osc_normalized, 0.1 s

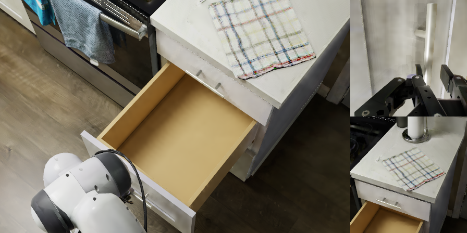R 451 111 -359, 61 -57 -55, -40 38 -84, 32. Camera -57 0 1296, 43 -4 -90, -9 -100 0

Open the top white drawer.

[-0.029, 0.027, 0.125, 0.000, 0.000, 0.000, 0.27]
